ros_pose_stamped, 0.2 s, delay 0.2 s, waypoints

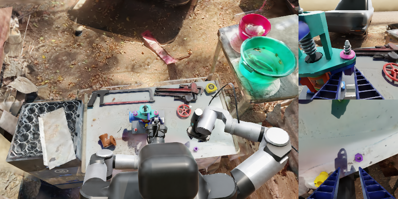R 286 -246 102, 1 0 -100, -43 -90 0, 39. L 430 -32 138, 98 -7 -18, -7 -100 0, 25. Camera 18 17 1204, 44 -1 -90, -6 -100 -2
right_pose: {position: {x: 0.2858, y: -0.2464, z: 0.1016}, orientation: {x: -0.976, y: 0.219, z: -0.004, w: 0.001}}
right_gripper: {position: 0.0394}
left_pose: {position: {x: 0.4296, y: -0.0325, z: 0.1379}, orientation: {x: 0.766, y: -0.026, z: 0.642, w: 0.022}}
left_gripper: {position: 0.0246}

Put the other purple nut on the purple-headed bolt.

right_pose: {position: {x: 0.2559, y: -0.2616, z: 0.0805}, orientation: {x: -0.984, y: 0.179, z: 0.000, w: 0.000}}
right_gripper: {position: 0.0396}
left_pose: {position: {x: 0.4294, y: -0.0325, z: 0.1379}, orientation: {x: 0.766, y: -0.026, z: 0.642, w: 0.022}}
left_gripper: {position: 0.0101}
